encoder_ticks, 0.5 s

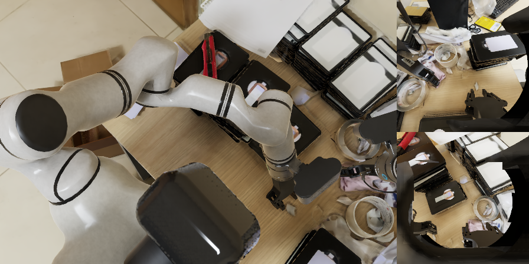R joints 65 99 -121 -37 -105 -67 137, 453 -118 61, 11 23 -97, 90 -44 0, 60. L joints -57 -116 126 68 120 68 -142, 292 -62 38, -3 -37 -93, -100 8 0, 32. Camera 40 -37 1011, 21 22 -95, 73 -69 0
2783,3174,670,1626,858,1284,3608,60,1402,733,3485,2817,3413,2827,435,32

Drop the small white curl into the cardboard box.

2783,3174,670,1626,858,1284,3608,62,1367,725,3529,2766,3375,2777,441,33
